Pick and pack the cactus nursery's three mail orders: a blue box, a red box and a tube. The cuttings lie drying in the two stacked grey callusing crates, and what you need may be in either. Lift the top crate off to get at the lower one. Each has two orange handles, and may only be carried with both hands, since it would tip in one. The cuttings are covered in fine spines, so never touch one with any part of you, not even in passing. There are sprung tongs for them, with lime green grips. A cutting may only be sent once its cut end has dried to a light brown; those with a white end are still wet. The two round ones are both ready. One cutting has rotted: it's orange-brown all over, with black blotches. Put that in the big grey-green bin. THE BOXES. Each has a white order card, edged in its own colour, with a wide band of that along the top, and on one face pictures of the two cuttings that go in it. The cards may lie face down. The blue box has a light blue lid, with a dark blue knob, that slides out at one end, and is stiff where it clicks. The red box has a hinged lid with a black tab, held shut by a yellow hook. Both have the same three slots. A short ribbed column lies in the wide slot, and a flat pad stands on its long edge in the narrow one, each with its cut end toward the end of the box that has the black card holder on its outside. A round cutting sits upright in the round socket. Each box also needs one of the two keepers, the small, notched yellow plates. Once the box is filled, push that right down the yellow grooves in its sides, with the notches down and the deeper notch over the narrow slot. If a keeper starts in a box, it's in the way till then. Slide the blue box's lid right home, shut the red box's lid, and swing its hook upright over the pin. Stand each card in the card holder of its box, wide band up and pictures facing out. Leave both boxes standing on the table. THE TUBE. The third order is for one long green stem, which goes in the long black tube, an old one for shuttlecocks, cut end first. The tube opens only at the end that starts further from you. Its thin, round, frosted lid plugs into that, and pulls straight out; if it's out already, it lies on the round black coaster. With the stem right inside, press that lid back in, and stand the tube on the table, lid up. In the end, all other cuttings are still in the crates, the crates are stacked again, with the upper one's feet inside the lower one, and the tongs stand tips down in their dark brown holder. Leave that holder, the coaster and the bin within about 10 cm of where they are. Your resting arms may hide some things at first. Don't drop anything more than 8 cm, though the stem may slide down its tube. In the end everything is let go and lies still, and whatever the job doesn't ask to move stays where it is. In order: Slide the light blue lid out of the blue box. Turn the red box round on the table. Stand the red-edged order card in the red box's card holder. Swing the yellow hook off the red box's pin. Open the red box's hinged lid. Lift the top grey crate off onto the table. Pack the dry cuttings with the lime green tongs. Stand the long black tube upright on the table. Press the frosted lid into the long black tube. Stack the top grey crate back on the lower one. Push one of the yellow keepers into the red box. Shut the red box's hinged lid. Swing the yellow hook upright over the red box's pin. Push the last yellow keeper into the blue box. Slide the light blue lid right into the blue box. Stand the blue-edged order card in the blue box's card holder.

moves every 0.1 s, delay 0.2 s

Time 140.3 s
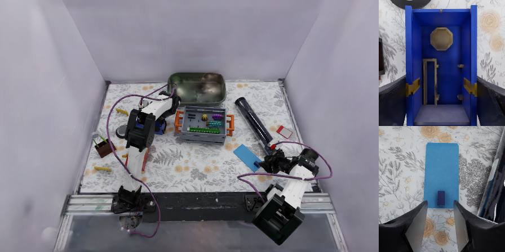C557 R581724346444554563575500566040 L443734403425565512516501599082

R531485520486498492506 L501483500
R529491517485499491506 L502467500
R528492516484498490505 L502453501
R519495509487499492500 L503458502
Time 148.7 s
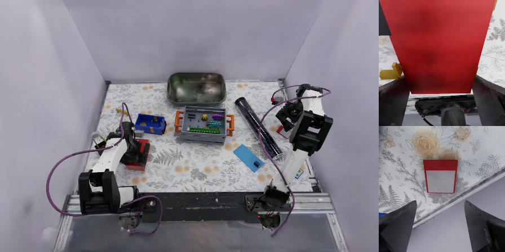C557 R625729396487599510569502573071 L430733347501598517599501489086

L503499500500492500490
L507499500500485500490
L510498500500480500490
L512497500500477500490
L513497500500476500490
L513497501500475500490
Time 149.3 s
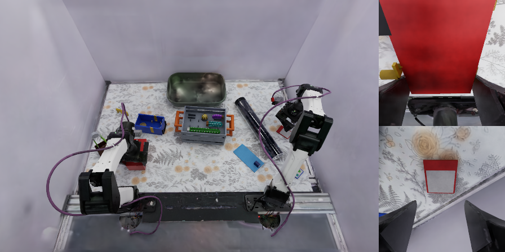C557 R625729396487599510569502573071 L431733346498599517600501504086

L513497502500474500490
L514497502500474500490
L513497503500473500490
L513497504500473500490
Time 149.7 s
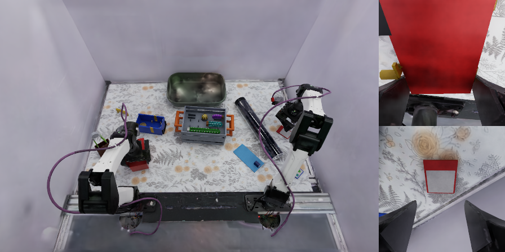C557 R625729396487599510569502573071 L434733346494599516597501525086

L512497505500473500490
L512497506500473500490
L512497506500473500490
L512497507500473500490
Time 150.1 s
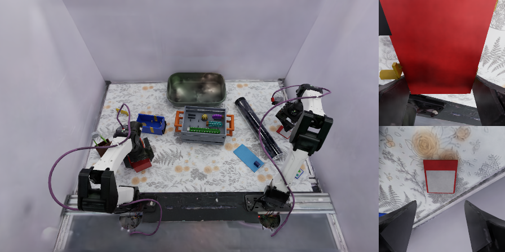C557 R625729396487599510569502573071 L437733347491599514588501547086

L512497507500473500490
L511497507500473500490
L510497508500473501490
L510497508500473501490
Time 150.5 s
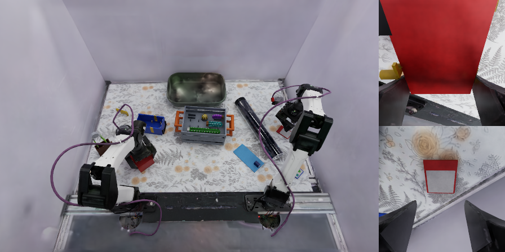C557 R625729396487599510569502573071 L440733348488599512575502566086

L509497509500473501490
L508497509500473501490
L507497509500473501490
L506497508500474501490
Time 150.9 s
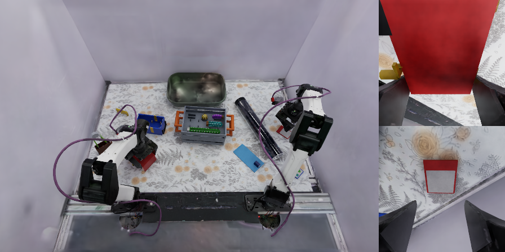C557 R625729396487599510569502573071 L443733350486599508557502582086

L506497508500476501490
L505497508500477502490
L505497508500477502490
L505498508500478502490
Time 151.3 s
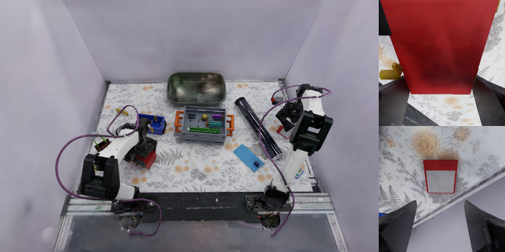C557 R625729396487599510569502573071 L444733352484599504538502593086

L503498506500483502490
L502498504500489502490
L501497502500494502490
L501497502500497502490
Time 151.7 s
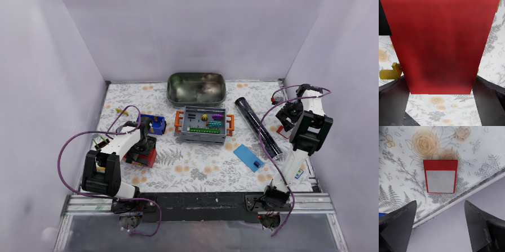C557 R625729396487599510569502573071 L445733354484599501522502598086

L501498502
L501498502
L501498502
L501497502
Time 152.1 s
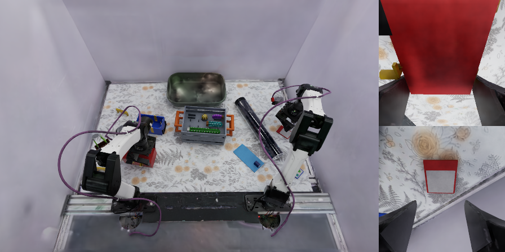C557 R625729396487599510569502573071 L446733354483599501518502598086

L501497502
L500498502
L500498502
L499498501
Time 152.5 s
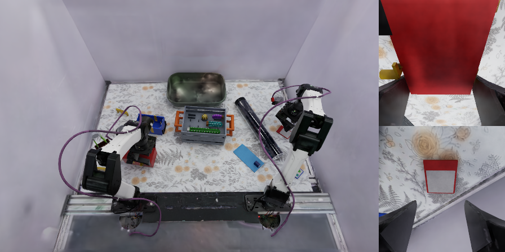C557 R625729396487599510569502573071 L446733355483598501518503598086

L499498501
L499498501
L499498501
R498511501 L499498501501501500514
R497522502 L499498501501501500509
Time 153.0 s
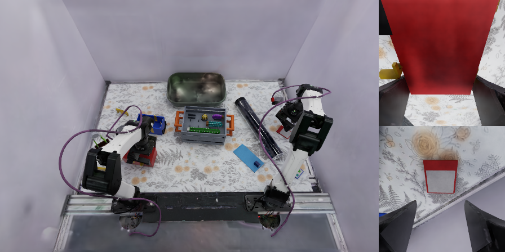C557 R625729396487599510569502573071 L446733355482598501518503598086

R496529502 L500483501501501500508
R496532501 L501469500501502499500
R497529503 L502457498501503498500
R499524503 L504464498503510497500
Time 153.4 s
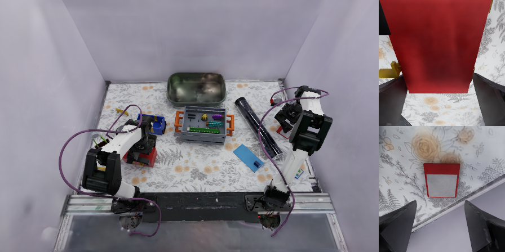C557 R625735396486599508569503573071 L446730356481598502518501598093

R500521503 L506475496504517496500
R500519503 L507488494504523496500
R499518502 L510494496505526496500
R499514501 L512495500507528495500
